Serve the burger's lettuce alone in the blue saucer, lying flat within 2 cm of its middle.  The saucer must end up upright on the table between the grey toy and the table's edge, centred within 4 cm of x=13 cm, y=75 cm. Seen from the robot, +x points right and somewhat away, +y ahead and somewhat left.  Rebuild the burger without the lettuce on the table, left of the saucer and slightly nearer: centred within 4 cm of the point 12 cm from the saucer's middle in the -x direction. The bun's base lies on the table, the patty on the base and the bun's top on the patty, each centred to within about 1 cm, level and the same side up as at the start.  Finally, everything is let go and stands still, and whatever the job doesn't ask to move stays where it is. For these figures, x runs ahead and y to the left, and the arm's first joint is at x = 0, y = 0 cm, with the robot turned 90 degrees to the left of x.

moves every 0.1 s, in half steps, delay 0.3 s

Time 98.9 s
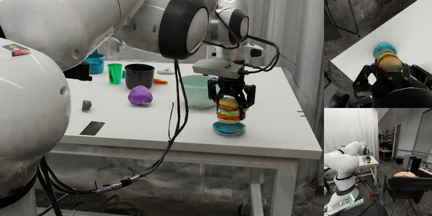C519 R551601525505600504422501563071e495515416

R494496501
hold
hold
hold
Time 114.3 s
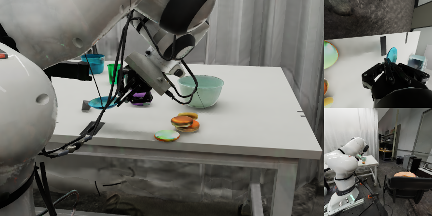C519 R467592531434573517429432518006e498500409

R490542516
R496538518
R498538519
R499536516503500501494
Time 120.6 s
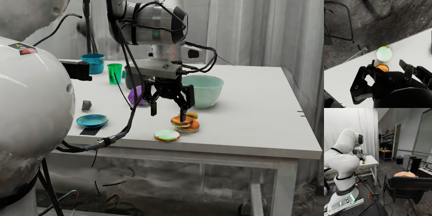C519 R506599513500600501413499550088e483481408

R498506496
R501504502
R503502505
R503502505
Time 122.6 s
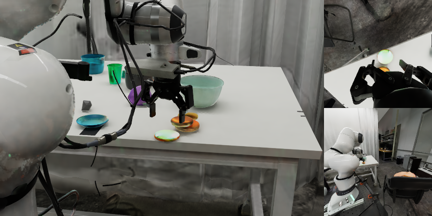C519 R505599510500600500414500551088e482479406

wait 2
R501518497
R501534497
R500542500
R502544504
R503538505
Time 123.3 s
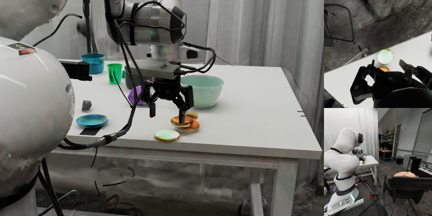C519 R505600510500600500414500550088e483480407

R505530506
R505524506
R507520505
R506518504
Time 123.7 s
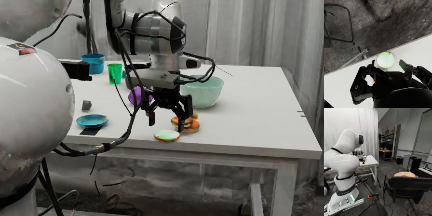C519 R504606509499600499413500550088e483482408

R506518504
R506518504
R506514504
R506508504
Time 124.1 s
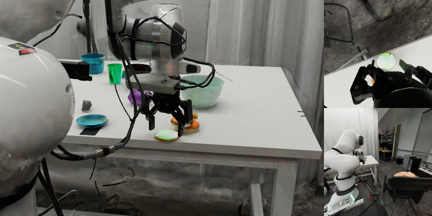C519 R504609510499600499413500550088e484484409

R506504504
R506502504
R506500504
R506502504
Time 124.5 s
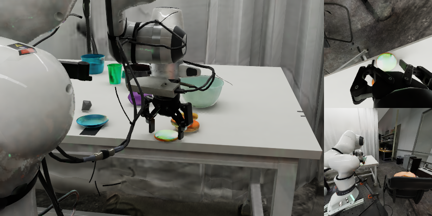C519 R504611510499600499413499550088e484485410

R505502502
hold
hold
hold
hold
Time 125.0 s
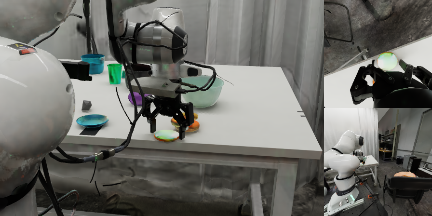C519 R505611510500600500413500550088e484485410

hold
hold
hold
hold
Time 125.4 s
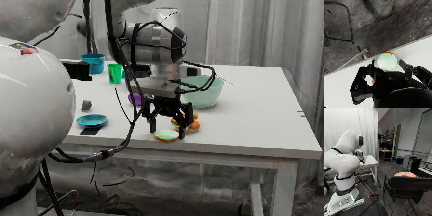C519 R505611510500600500413500550088e484485410

hold
R497498499501500502493
R496496497501500502493
R496496497501500502460
R495496496500500500460
R495498496500500500460
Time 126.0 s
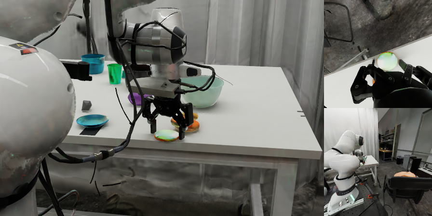C519 R505611510500600500414500550083e484485410

R496500493498500501460
R498500492498500501460
R498500492498500501460
R498500492
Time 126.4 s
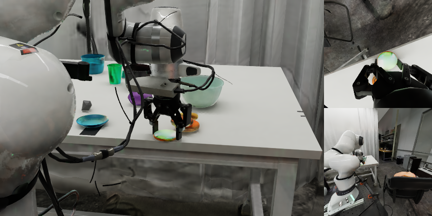C519 R505611511500600500414500550071e484485410

R498500492
R499500494
R499500494
R479478499
R462456504498498501490
R434452516498494501490
R416452525498488501490
R409460529498486501490
R411472532500486500490
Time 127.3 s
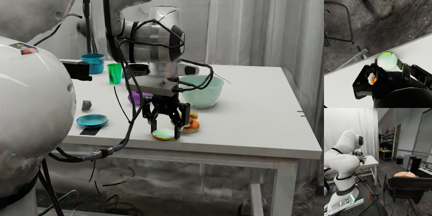C519 R503609511500600500413500550071e483485410

R414482538499486498490
R419486539499486498490
R419490544499486498490
R420494550499484498490
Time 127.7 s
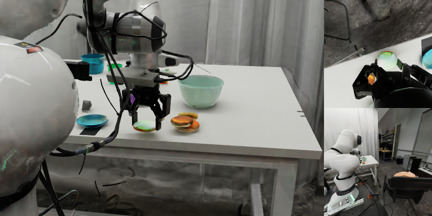C519 R491605515499600500410499544071e479483411

R422498554499484498490
R421500556500484500490
R419502557500486500490
R422502558500486500490
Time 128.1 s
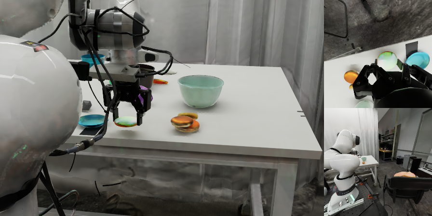C519 R476603519500600500407500536071e473484413

R427502555500486500490
R436502551500486500490
R450502546499486498490
R460502541499488498490
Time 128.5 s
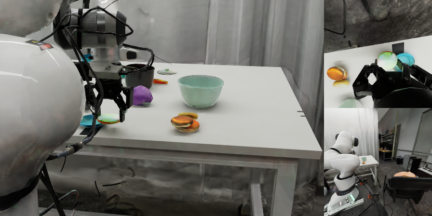C519 R464603524500600500404500530071e469487416

R469502536500490500490
R480502531500492500490
R485504528500492500490
R488506524498494501490
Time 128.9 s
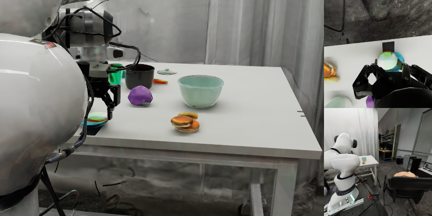C519 R455604529500600500403500524071e465491419

R486508525498494501490
R483508524
R483508524
R485508523
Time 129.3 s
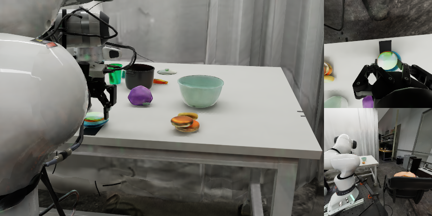C519 R451604531500600500403500522071e463494420

R490504521
R496502518
R499500516
R501498515
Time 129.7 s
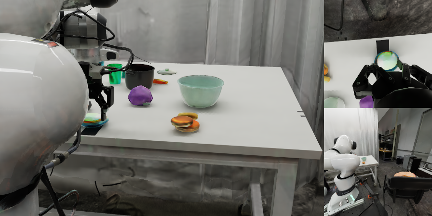C519 R449606532500600499402500522071e462496422

R500498513
R500498513
R499500512
R498500510
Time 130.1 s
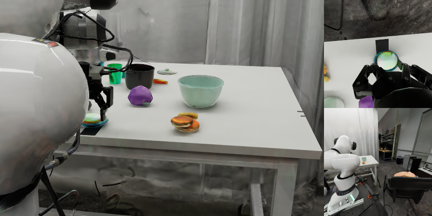C519 R449606532500600499402500522071e462497422

R498500505
hold
hold
hold
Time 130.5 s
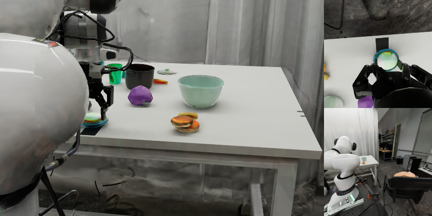C519 R449606534500600499402500520071e462499423

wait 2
R503504501
R504510503
R505514504
R505512504
R503510505
R502506504502500499514
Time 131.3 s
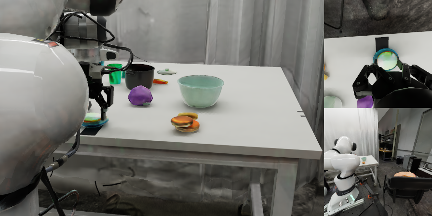C519 R449606534500600499402500520071e462499423

R502506504502500499511
R503506501502500499511
R501506502500500500505
R501504502
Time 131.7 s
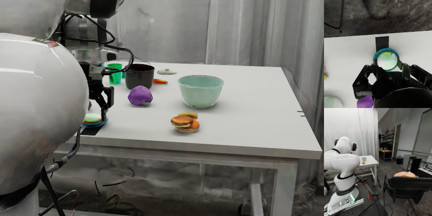C519 R449607535500600499402500520074e462500423

R502502504
hold
hold
hold
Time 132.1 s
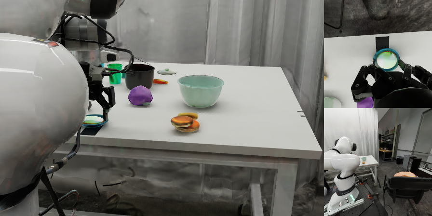C519 R449608535500600499402500520082e462501423

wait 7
R502474499500500500506
R502448499501500502506
R538428494500504500505
R570414484498508501500
R595428476498512501500
R603448469497512504500
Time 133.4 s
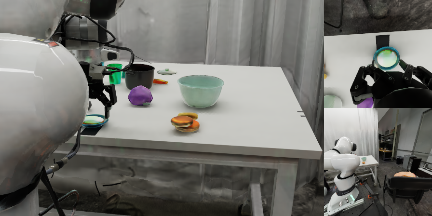C519 R450606536500600500402500520088e462500423

R600470462496512505500
R561484462495508503500
R556486460495508503500
R557482462495508503500
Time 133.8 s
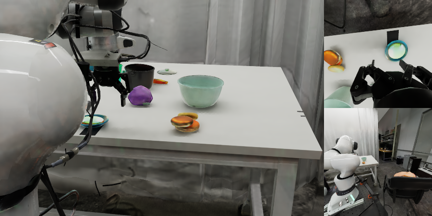C519 R462598537502600502403501524088e466497421

R570480462496510505500
R555478463496508505500
R559478463497508504500
R564478463497508504500
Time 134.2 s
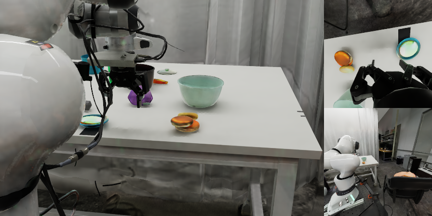C519 R474598536502600501404501528088e470496420

R573478462497510504500
R551480465496508505500
R557480466496508505500
R561478466497508504500
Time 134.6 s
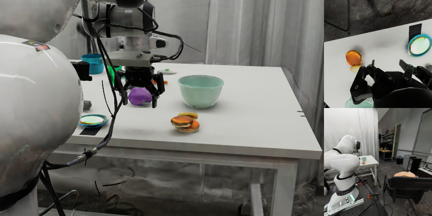C519 R485597534502600501405501532088e474496419

R574478469497510504500
R553476473498508505500
R555478476498508505500
R552478478498508505500
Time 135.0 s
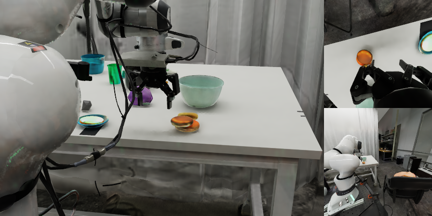C519 R496597532502600501407502536088e478496418

R553478480498508505500
R547480482498508505500
R537484485498506505500
R528488488498506505500
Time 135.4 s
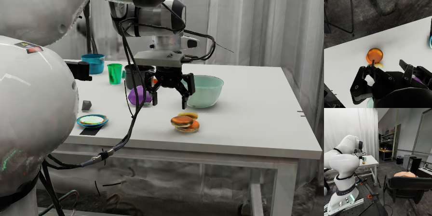C519 R507596530502600501408502540088e482496417

R520490490498506505500
R516492492498504505500
R514494493499504507500
R514494493499504507500
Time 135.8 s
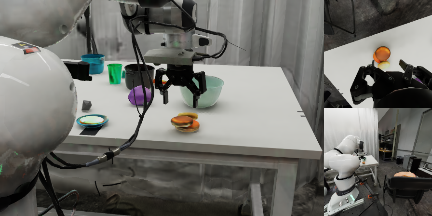C519 R516595528503600501410502543088e484496416

R514494493499504507500
R515492494498504505500
R509492495498504505500
R503492496499502507500
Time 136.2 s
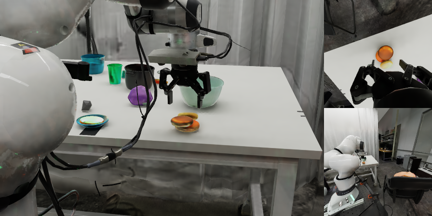C519 R519595527503600500410502544088e485497416

R498492496499502507500
R497494495499502507500
R497494495498502505500
R495492494498502505500
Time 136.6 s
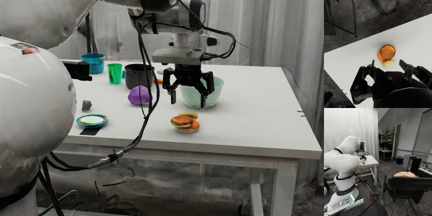C519 R521595527503600500410502545088e486498416

R495492496
R496494497
R496496497
R497498499
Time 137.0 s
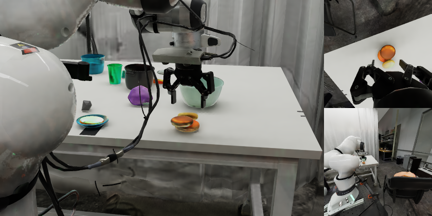C519 R521594527501600500411501545088e486498416

hold
hold
hold
hold
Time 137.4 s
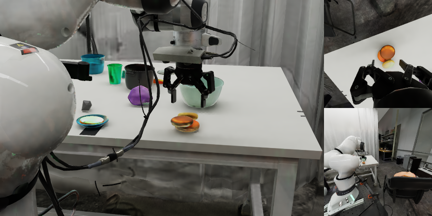C519 R520594527500600499411500545088e486498416

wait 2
R499520498500506500500
R497540499500510500500
R496556497500512500500
R496564502502512499500
R498560505504512498500
R501542506505510497500
